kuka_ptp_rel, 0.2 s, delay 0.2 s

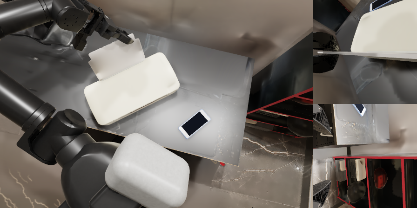R joints 32 -8 -59 -140 -1 43 78, 273 -443 208, 75 31 -59, 39 -92 2, 92. L joints 156 68 144 -109 -72 -38 20, 404 411 258, 43 -42 -80, 29 90 -32, 3. Camera 149 13 1102, 15 15 -98, 70 -72 0

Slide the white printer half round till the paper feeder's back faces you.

L: PTP_REL {A1 0.23, A2 0.03, A3 0.09, A4 1.16, A5 0.52, A6 -0.46, A7 -0.09}
L: GRIP(0.0)
